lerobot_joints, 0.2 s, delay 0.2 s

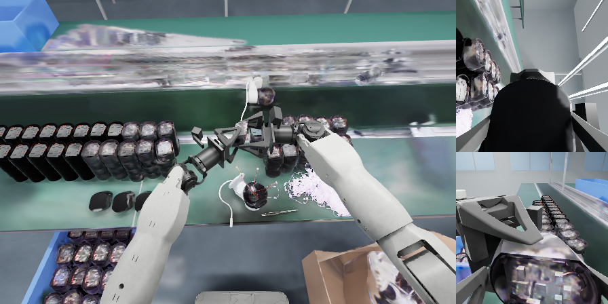R joints -22 -24 32 80 -30 2 66, 579 20 279, 0 100 -1, 100 0 1, 85. L joints -2 17 -15 -102 108 30 -5, 573 36 280, 67 -74 1, -1 0 100, 62. Torso joints -88. Base. Head 0 58. Camera 160 60 834, 54 1 -84, 0 -100 -1
{"right_j1.pos": -22.1, "right_j2.pos": -23.6, "right_j3.pos": 32.0, "right_j4.pos": 79.7, "right_j5.pos": -29.9, "right_j6.pos": 2.1, "right_j7.pos": 65.8, "right_grip.pos": 95, "left_j1.pos": -2.4, "left_j2.pos": 16.8, "left_j3.pos": -15.4, "left_j4.pos": -102.4, "left_j5.pos": 108.0, "left_j6.pos": 30.2, "left_j7.pos": -5.0, "left_grip.pos": 69, "t1.pos": -87.8, "forward.pos": 0.0, "left.pos": 0.0, "turn_left.pos": 0.0, "pan.pos": 0.0, "tilt.pos": 57.9}

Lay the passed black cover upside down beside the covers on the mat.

{"right_j1.pos": -22.1, "right_j2.pos": -23.7, "right_j3.pos": 32.0, "right_j4.pos": 79.7, "right_j5.pos": -30.1, "right_j6.pos": 2.1, "right_j7.pos": 65.8, "right_grip.pos": 100, "left_j1.pos": -2.4, "left_j2.pos": 16.8, "left_j3.pos": -15.4, "left_j4.pos": -102.4, "left_j5.pos": 107.8, "left_j6.pos": 30.2, "left_j7.pos": -5.0, "left_grip.pos": 45, "t1.pos": -87.8, "forward.pos": 0.0, "left.pos": 0.0, "turn_left.pos": 0.0, "pan.pos": 0.0, "tilt.pos": 57.9}
